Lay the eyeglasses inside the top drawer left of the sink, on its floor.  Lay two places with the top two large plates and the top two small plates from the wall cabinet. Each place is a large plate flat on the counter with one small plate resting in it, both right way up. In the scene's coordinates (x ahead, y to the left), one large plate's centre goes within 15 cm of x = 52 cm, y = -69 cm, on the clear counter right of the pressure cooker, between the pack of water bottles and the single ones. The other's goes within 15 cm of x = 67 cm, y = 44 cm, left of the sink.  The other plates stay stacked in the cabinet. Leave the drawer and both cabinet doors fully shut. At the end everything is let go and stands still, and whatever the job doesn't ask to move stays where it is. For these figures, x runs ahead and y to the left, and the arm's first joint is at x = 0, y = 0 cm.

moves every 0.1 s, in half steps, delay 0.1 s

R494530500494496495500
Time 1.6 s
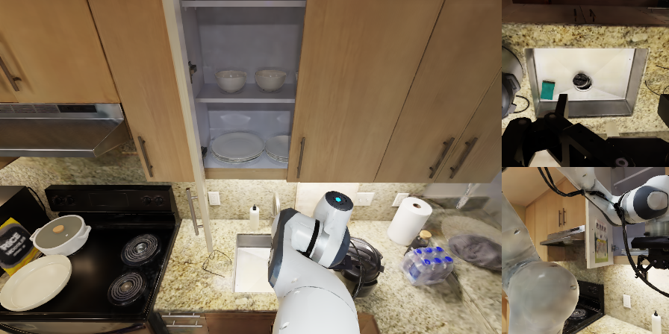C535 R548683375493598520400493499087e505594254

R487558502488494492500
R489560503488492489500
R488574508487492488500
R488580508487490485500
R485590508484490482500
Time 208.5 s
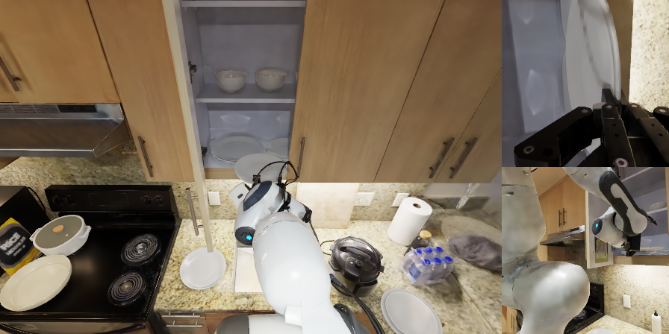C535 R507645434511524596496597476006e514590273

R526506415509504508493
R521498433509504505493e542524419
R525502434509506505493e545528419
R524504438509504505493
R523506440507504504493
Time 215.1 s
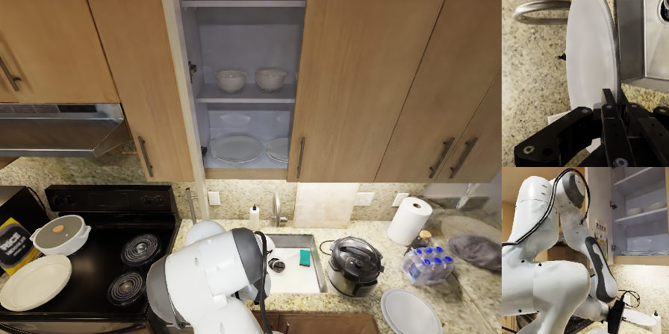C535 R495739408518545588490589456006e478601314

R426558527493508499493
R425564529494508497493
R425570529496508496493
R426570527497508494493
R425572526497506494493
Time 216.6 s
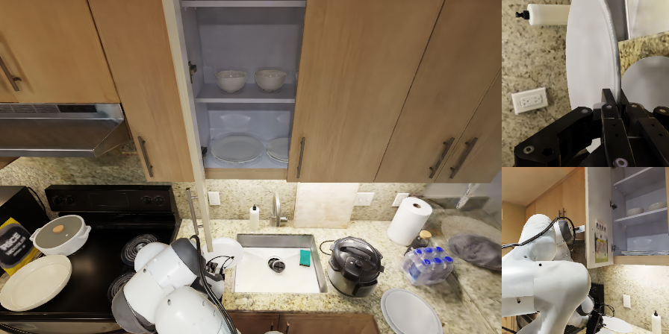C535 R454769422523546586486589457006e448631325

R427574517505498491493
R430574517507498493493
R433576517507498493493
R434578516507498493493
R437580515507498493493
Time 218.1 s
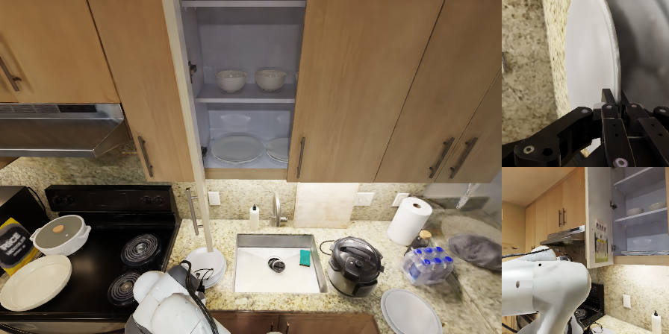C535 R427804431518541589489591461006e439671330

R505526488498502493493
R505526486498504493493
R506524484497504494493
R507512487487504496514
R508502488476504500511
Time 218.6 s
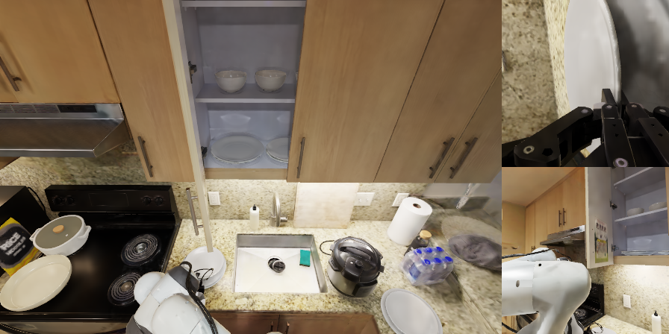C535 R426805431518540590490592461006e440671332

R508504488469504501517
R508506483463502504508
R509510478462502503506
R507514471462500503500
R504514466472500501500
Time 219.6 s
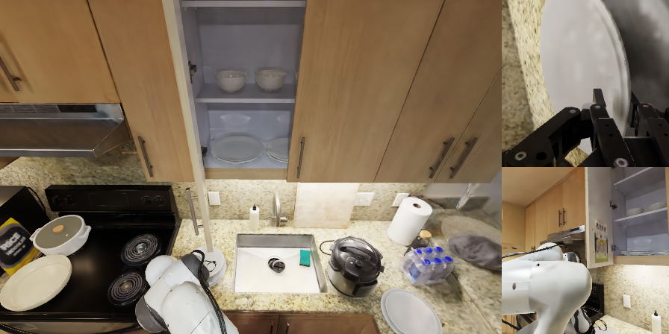C535 R426806432517559579485581443024e445665338

R499508439493500496500
R499504439493500496500
R497498435496500496500
R496490431
R500452438501506496500
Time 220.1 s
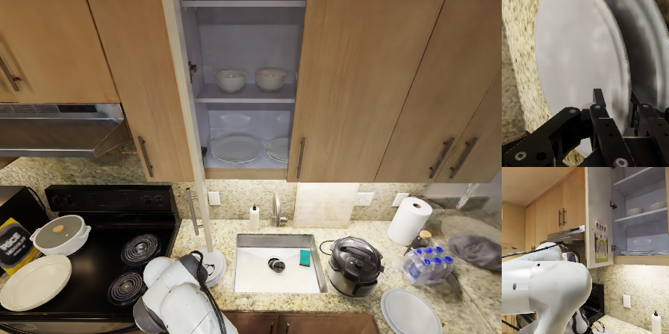C535 R425807426516561578486579440024e444663336

R506418443505512494500
R513378450508518494500
R518350451510522493500
R525334449509522490500
R529328448511522488500
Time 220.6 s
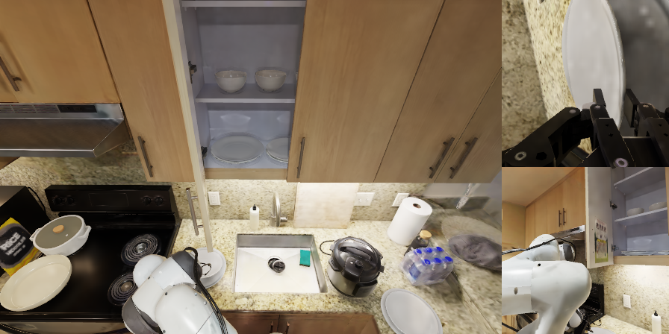C535 R423788425523555580482584448024e443650330

R534330445509522487500
R536334443509522487500
R538340440508522488500
R538346440507522490500
R538348440507520490492
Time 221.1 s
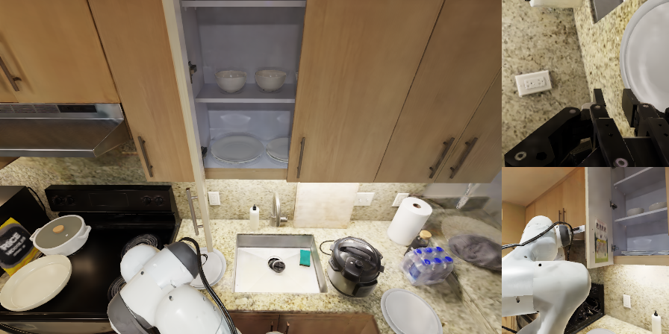C535 R425759423535545582479589460024e447630323

R538350440505520488492
R538350440505518488492
R538352440504518490500
R538354440505518491494
R540356442504518493500
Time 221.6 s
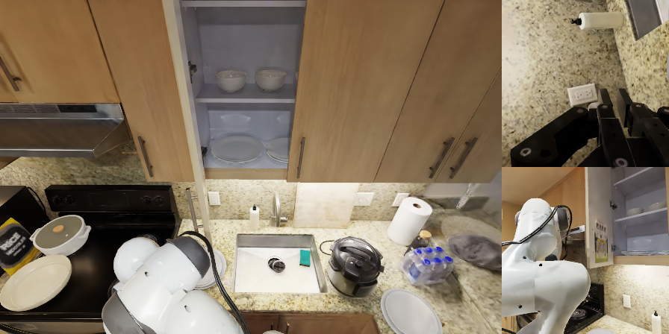C535 R429725420548534581478594473012e456613313

R540360442502516491494
R540362442502516491500
R540364442502516491494
R541366440501516493500
R544370443501514493495
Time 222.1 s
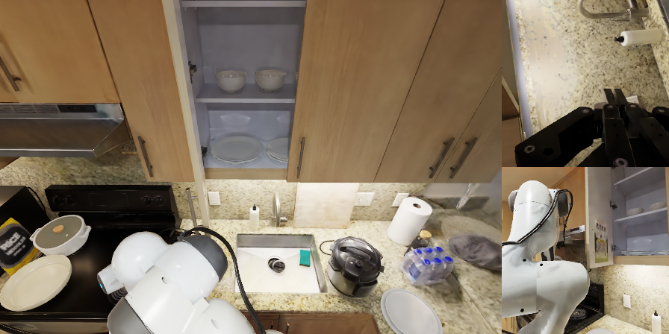C535 R434697417557526578478596484003e467603305

R547372446500514494500
R554376450500512494500
R560380452497510494500
R562406459494506495500
R561430466493504496500
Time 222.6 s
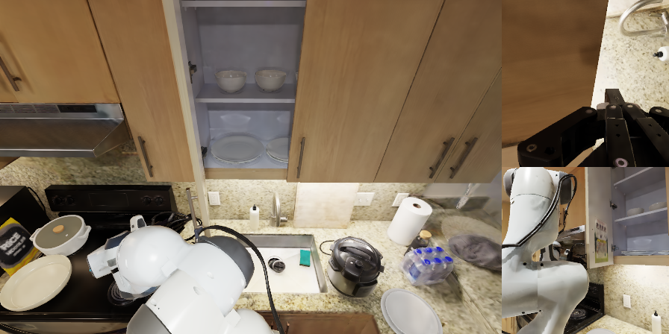C535 R443668413565519574479598493000e479595299

R543468471493500496500
R523496475491496495500
R506514476491494495500
R498520479493494493500
R493520480493494493500
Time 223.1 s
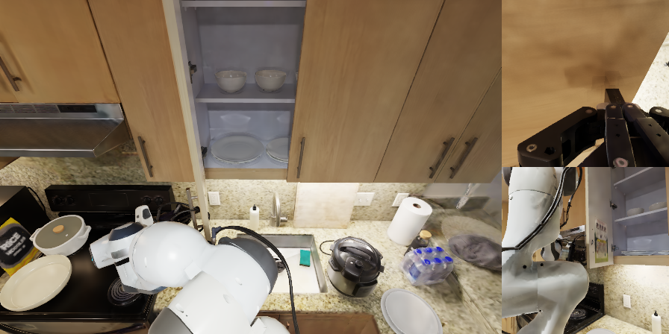C535 R450659412567520572478597493000e488592296

R492518482494496495500
R494514483494496495500
R498508490
R501504496
hold
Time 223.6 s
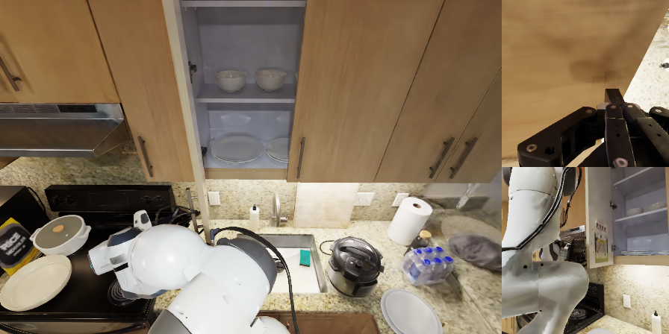C535 R449662409566519573482598490000e488592295

hold
hold
hold
R507502501
R517502502
R526502505
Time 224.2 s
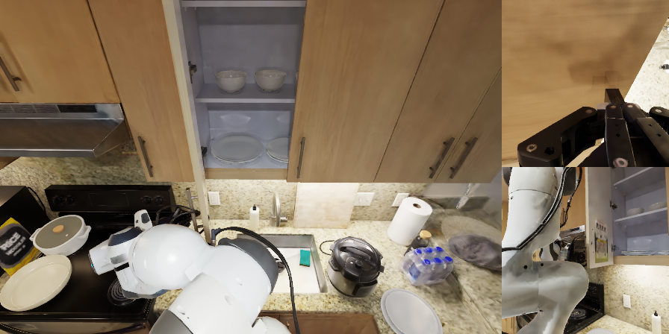C535 R450661410566520572482598490000e489592295

R531500507
R532500510
R532500510501500501500
R539500514501504501500
R550500516501506501500
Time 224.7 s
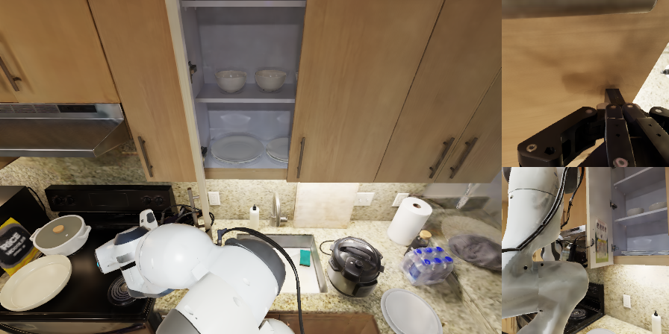C535 R454661410567520572482598490000e491591295

R568502524503510500500
R582502529503512500500
R596500537504514498500
R605500545504514498500
R592500541504512498500
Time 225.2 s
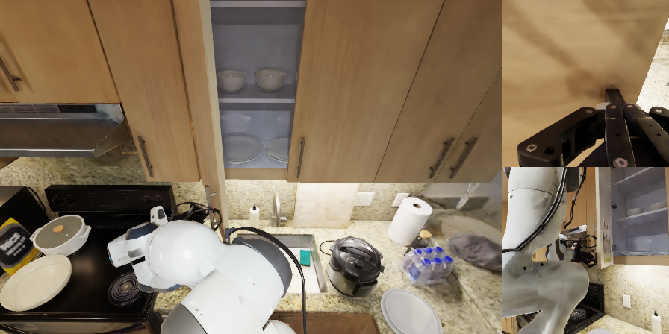C535 R465661414571518568483598491000e493591295

R593500547504512501500
R591500551504510501500
R580502549504508501500
R582502556504508498500
R583502563504508498500
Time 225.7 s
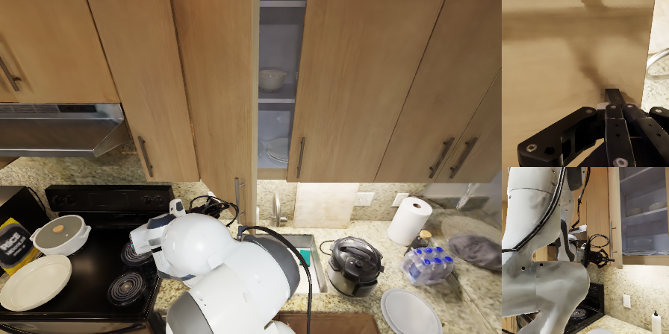C535 R478661420575517564484598493000e495591297

R568502559504506498500
R567504569506506497500
R564502581506506497500
R551502577506504497500
R550502587506504497500
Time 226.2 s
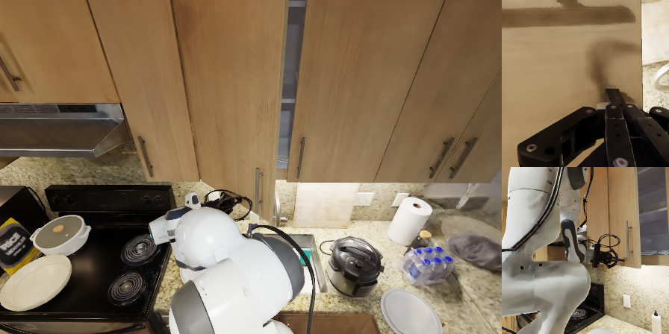C535 R490661428577516562485599494000e495591299

R550502597506502497500
R541500589506502497500
R540500599507500495500
R537500607505500494500
R528500596505498494500
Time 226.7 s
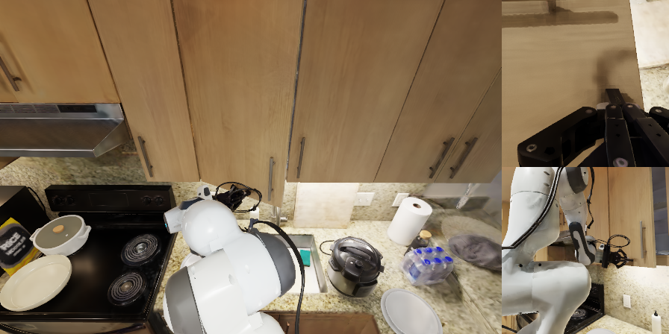C535 R499661440578514561485599496000e492593304

R526500599505498494500
R522502604505496494500
R516502601506494497500
R511502597504494496500
R507502585504494496500
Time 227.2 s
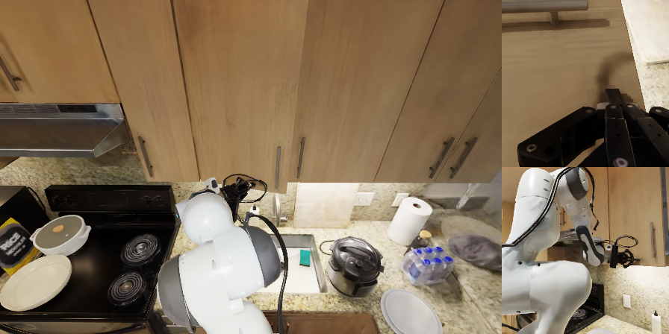C535 R504661453577512562487599497000e486596311

R502502572504496496500
R498504561504496496500
R497506554503496497500
R497506551503494497500
R498506550
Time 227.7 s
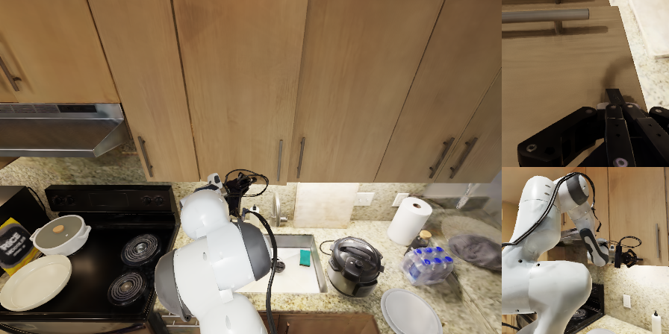C535 R505660460576510564488599499000e483599316

R498508550
R498508550
R498508544
R497510536
R489510506
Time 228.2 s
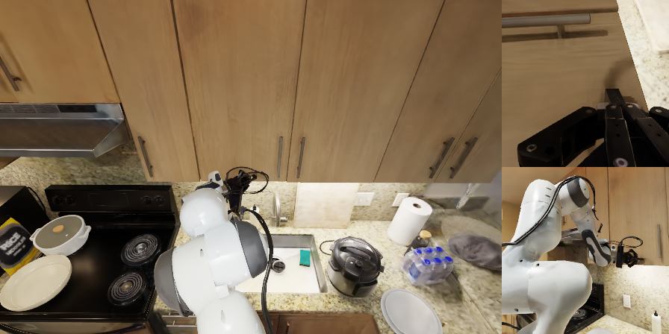C535 R505660464576509565489599499000e481601318

R478510480
R468512452496496504514
R463514425495494509505
R465514414495494512500
R469522407488490522507
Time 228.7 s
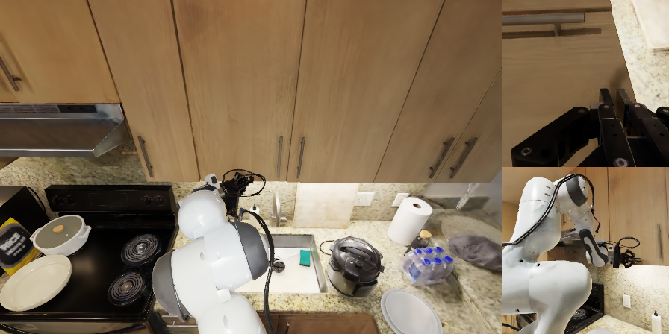C535 R501661460574511566488599497008e483599315

R470532405483486530513
R472540406478482536522
R471546408473480541513
R471546408472480542524
R469544409472480542515
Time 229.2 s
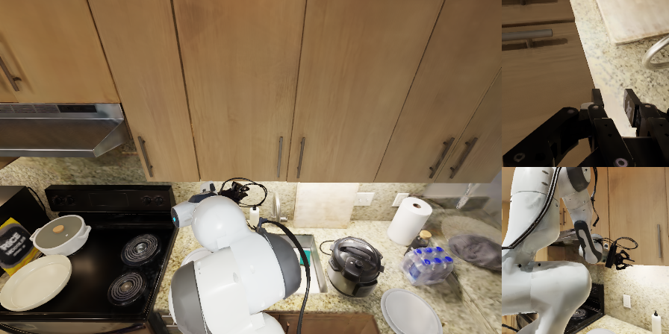C535 R495667445565530570473595485028e496592303

R466542409472480542524
R466542412472478542518
R468540414474480544522
R474538419475480542513
R485526440482486532512
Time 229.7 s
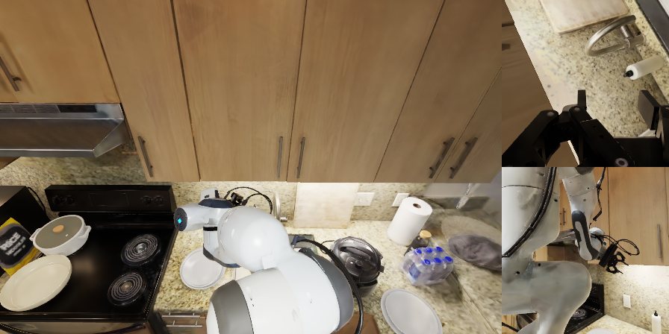C535 R488677429543558569452579462063e513590291

R486522447484488526515
R485518454486490525512
R486518460487490523509
R487514467488492522500
R490510472491494519508
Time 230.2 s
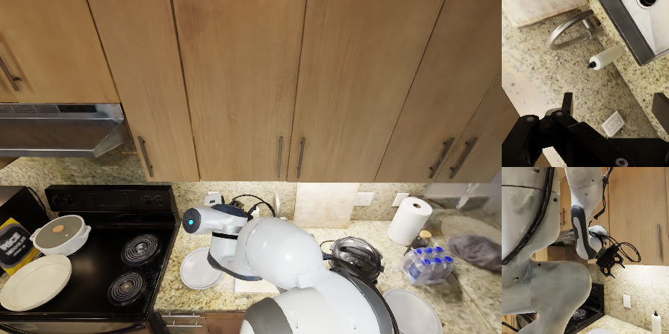C535 R485681420530569566446569452079e523591285

R492506479491494516508
R492504482492496514507
R492504485493496513500
R492504488493496513500
R492504488493496513500
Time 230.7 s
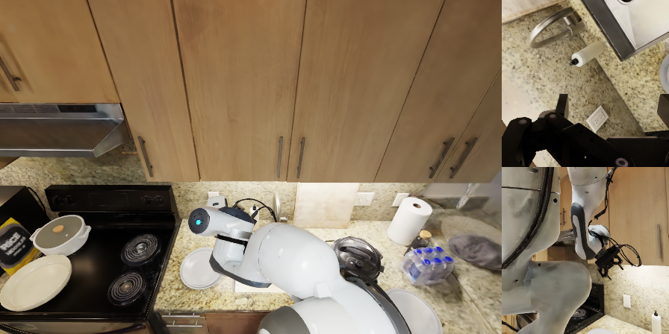C535 R484683416522574563443562447087e528592282

R495500493496498510500
R499496499499500507500
R500494503
R500494506
R500494506
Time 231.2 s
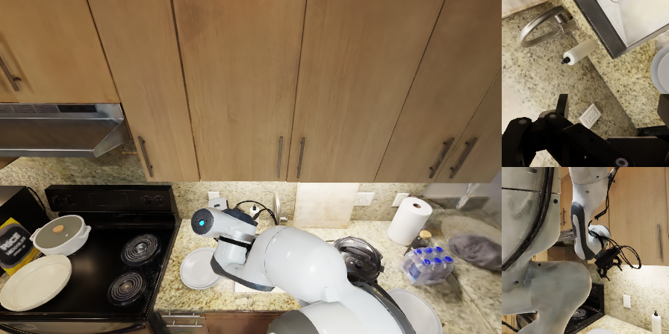C535 R483685413519576562442560445087e530593281

R502494507
R502494507
R503494508
R503494508
R505494507
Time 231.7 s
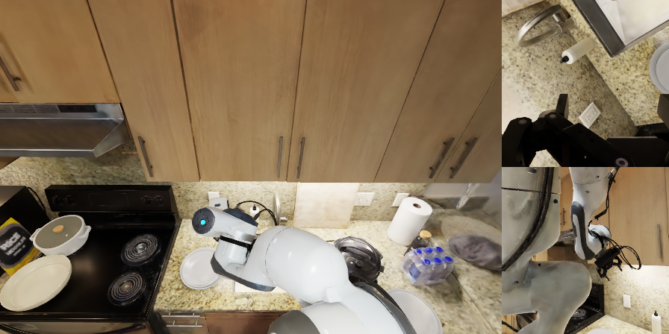C535 R483684414517577562440558445087e531593281

R503496506
R502498504
hold
hold
hold
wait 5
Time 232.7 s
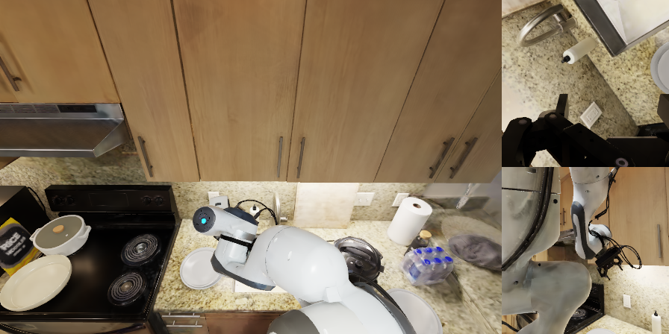C535 R483684414518576562440558445087e530593281

hold
hold
hold
hold
hold
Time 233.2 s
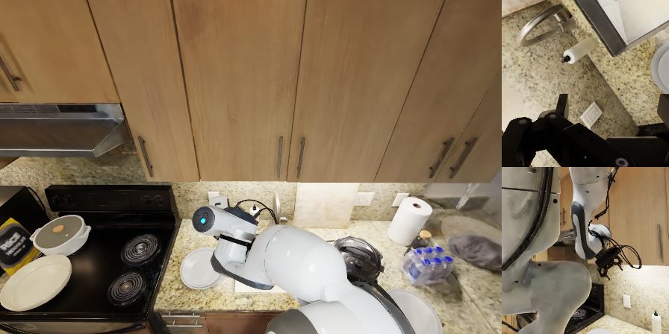C535 R483684414518576562441559445087e530593281

done
